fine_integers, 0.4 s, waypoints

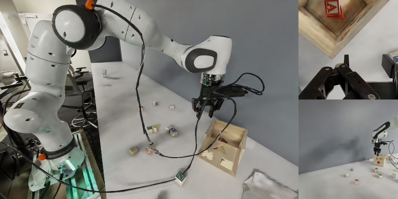R 599 -334 166, 0 1 -100, -84 54 0, 57. Camera 99 -579 513, 52 73 -45, 80 -59 -4
59940,-33450,16595,-14994,27510,159,5717

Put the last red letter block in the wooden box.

56822,-16918,14595,-13681,28257,-56,5771
